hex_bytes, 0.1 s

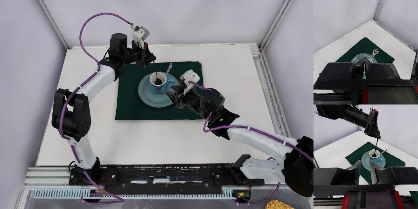R 33 703 454, -71 7 70, 70 0 71, 31. L -38 724 643, 76 31 56, 63 -20 -75, 3. Camera 957, -3 87 48, 100 3 0

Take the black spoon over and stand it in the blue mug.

800800800800800800A2C800800800800800800FFF
